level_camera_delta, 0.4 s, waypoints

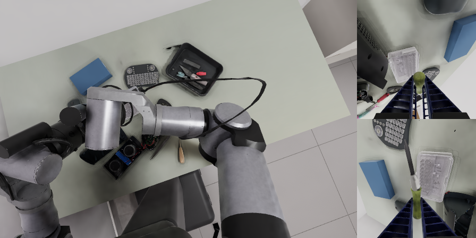R -238 613 111, -26 92 28, 47 37 -80, 16. L -273 616 91, 15 86 49, -48 -37 79, 22. Camera 702, 0 99 11, 100 0 0

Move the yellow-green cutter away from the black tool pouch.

R500500500500500500513 L499500499500500500478
